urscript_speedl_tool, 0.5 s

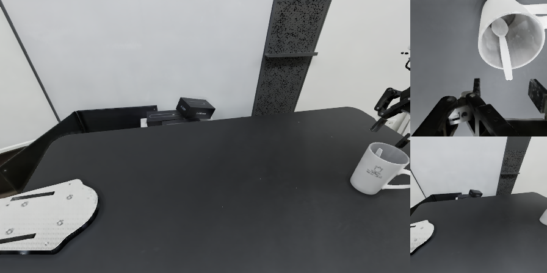R 441 285 381, -33 94 -9, 26 0 -97, 60. Camera 463, 1 61 79, 100 -2 0

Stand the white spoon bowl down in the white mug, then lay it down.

speedl(in_tool([-0.014, 0.001, -0.003, 0.00, 0.70, 0.00]), a=5)
rq_move(81)
